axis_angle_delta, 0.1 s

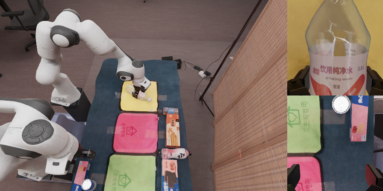R 332 -250 313, 1 2 -100, -100 1 -1, 85. L 537 288 31, 0 0 -100, -49 -87 0, 64. Camera 617 -382 1024, -3 55 -83, 100 6 0

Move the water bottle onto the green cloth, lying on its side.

left position: 0.0 0.0 0.0; gripper: 2.3
